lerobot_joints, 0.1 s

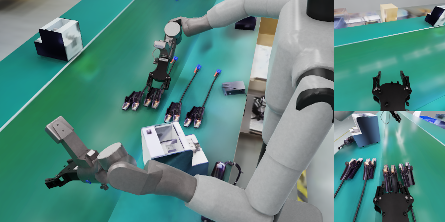R joints 65 44 -96 -47 54 -24 68, 483 -196 30, 1 82 -57, 100 -1 1, 50. L joints -14 20 -11 -96 8 52 -41, 575 338 114, 79 -22 -57, -27 -96 0, 70. Camera 136 787 797, 23 -73 -64, -96 -29 0
{"right_j1.pos": 65.3, "right_j2.pos": 44.4, "right_j3.pos": -95.6, "right_j4.pos": -47.1, "right_j5.pos": 54.3, "right_j6.pos": -24.1, "right_j7.pos": 68.3, "right_grip.pos": 72, "left_j1.pos": -13.8, "left_j2.pos": 20.1, "left_j3.pos": -10.9, "left_j4.pos": -96.0, "left_j5.pos": 7.7, "left_j6.pos": 52.3, "left_j7.pos": -41.0, "left_grip.pos": 100}

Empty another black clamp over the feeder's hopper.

{"right_j1.pos": 64.5, "right_j2.pos": 43.5, "right_j3.pos": -95.6, "right_j4.pos": -45.4, "right_j5.pos": 54.4, "right_j6.pos": -25.1, "right_j7.pos": 68.5, "right_grip.pos": 13, "left_j1.pos": -13.8, "left_j2.pos": 20.1, "left_j3.pos": -10.9, "left_j4.pos": -96.0, "left_j5.pos": 7.7, "left_j6.pos": 52.3, "left_j7.pos": -41.0, "left_grip.pos": 100}
